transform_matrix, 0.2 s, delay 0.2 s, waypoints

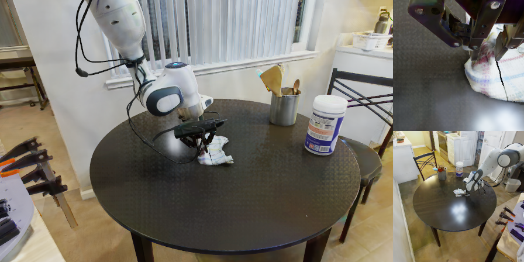R 662 -97 37, 25 -6 -97, 68 -70 22, 23. Camera 127 -597 506, 63 62 -47, 69 -72 -3
matrix: 0.693 0.677 0.250 0.662 0.709 -0.703 -0.062 -0.097 0.134 0.220 -0.966 0.037; gripper: 0.023

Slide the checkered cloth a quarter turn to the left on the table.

matrix: 0.705 0.667 0.239 0.657 0.698 -0.712 -0.073 -0.098 0.121 0.219 -0.968 0.047; gripper: 0.000
